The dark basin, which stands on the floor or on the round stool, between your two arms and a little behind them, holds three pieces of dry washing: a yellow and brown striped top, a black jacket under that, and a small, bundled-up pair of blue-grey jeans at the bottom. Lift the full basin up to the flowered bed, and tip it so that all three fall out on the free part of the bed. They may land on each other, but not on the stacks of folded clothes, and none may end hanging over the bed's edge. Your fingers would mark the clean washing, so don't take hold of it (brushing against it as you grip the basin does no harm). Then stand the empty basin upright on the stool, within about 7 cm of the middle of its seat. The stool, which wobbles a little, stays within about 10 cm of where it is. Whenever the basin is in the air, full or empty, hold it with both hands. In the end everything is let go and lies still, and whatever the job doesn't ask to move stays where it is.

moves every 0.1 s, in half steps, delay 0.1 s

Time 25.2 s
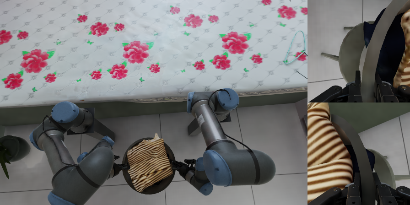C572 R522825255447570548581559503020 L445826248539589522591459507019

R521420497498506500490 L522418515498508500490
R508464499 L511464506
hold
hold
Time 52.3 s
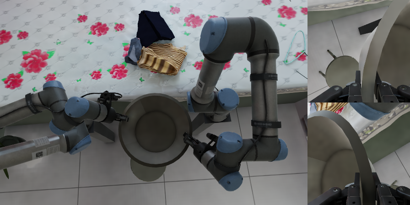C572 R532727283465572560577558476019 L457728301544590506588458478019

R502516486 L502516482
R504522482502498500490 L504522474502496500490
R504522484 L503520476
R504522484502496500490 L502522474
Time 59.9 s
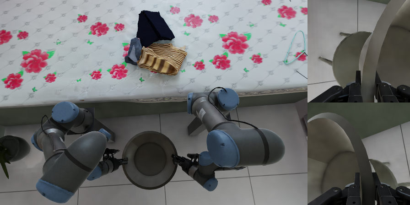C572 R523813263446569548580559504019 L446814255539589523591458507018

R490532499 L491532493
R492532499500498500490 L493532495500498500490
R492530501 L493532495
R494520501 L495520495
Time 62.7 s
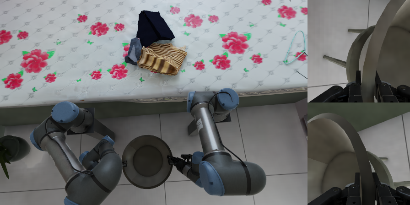C572 R518841262444569546580559507019 L441842251538589524590458511018

R500508500 L500508500
R500506500 L498506500
R500506498 L498506500
R500506498 L498506500
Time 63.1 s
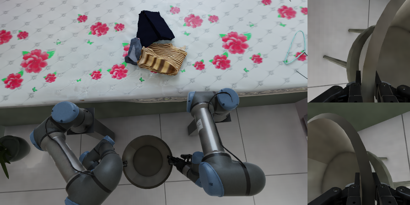C572 R518842262444569546580559507019 L441843251538589525590458511018

R500506500 L498508500
R500506500500498498490 L498508498
R500506500 L498508498
R500506500 L498506500
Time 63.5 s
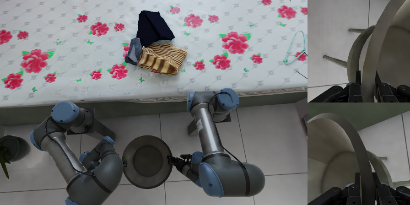C572 R518843261444570545580559507019 L441844251538589525590458511018

R500506500 L498506500
R500506500 L498506500
R500504498 L500506498
L500504500
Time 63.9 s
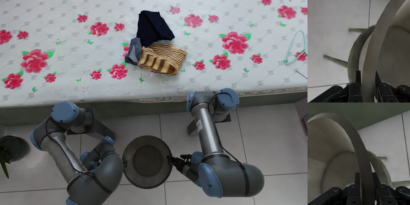C572 R518844261444570545580559508019 L441845251538589525590458511018

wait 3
R500502502
R500504502 L500504500
R500506500 L500506500
R500506500 L500506500
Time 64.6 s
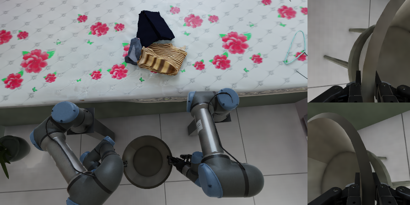C572 R518845261444570545580559508019 L441845251538589525590458511018

R500506500 L500506500
R500506500 L500506500
R500506500 L500506500
R500506500 L500506500
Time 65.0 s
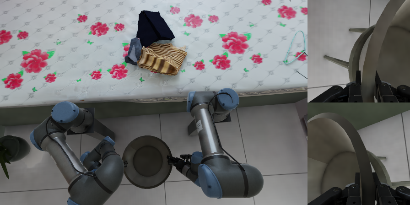C572 R518846261444570545580559508019 L441847251538589525590459511018

R500506500 L500506500
R500506498 L500506500
R500506498 L500506500
R500506500 L500506500
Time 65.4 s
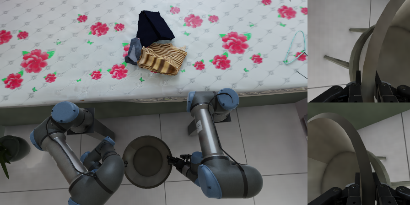C572 R517847261444570545580559508019 L441848251538589525590459511018

R500506500 L500506500
R500506500 L500504500
R500506500 L500506500
R500506500 L500506500
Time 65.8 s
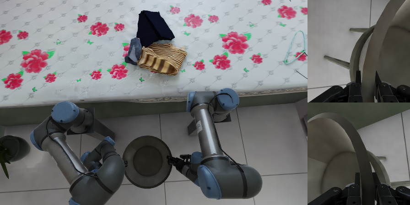C572 R517848261444570545580559508019 L441849251538589525590459511018

R502506498 L500506500
R500500500 L500500500
L500500500
hold
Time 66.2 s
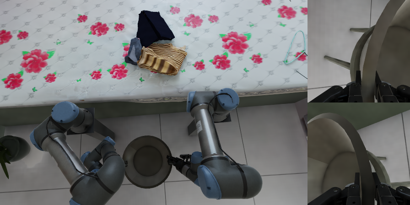C572 R517847262444569545580559508019 L440849251538589525590459511018

R500504498
R500504498500500500524 L500500500500500500526
R500504498500500500524 L500500500500500500526
R498500498500500500524 L500500500500500500526
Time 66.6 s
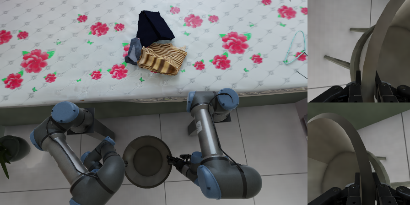C572 R517848262444570545580559508023 L441849251538589524590458511023

R500500500500500500516 L500500500500500500516
hold
hold
hold
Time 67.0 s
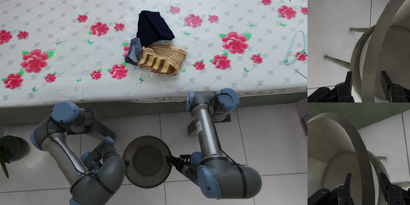C572 R517848261444569545580559508043 L440849251538589524590458511044

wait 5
R514482490500500500518 L491478495500500500518
R525464479500500500518 L483454490500500500518
R532430474500500500535 L480418485500500500534
R529410478500500500522 L482400485500500500521
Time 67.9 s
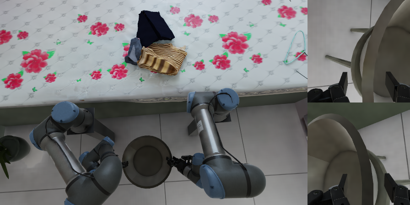C572 R520844259444569545580559508058 L438844250538589525590459511059

R523390483500500500526 L485380488500500500525
R518386484500500500514 L489376490500500500514
R509426491500500500508 L497418495500500500509
R505468497 L500466498
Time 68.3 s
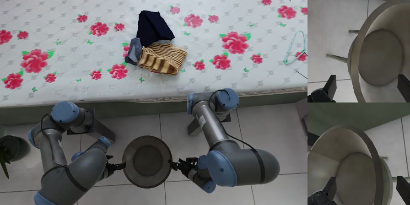C572 R524825256444569545580559508087 L436824248537589525591459511087

hold
hold
hold
hold
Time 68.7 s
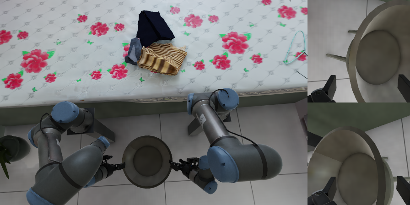C572 R524823256444569545580559508086 L436822248537589525591459511087

hold
hold
hold
hold
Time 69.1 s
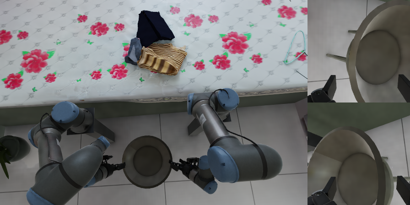C572 R524823256444569545580559508086 L436822248537589525591459511087

hold
hold
hold
hold
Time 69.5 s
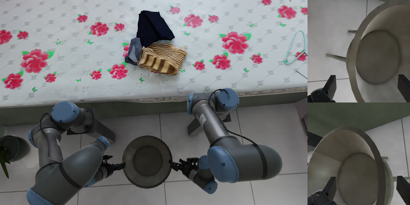C572 R524823256444569545580559508086 L436822248537589525591459511087

hold
hold
hold
hold
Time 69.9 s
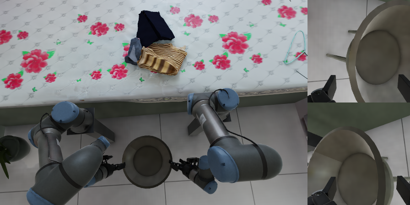C572 R524823256444569545580559508086 L436822248537589525591459511087

done
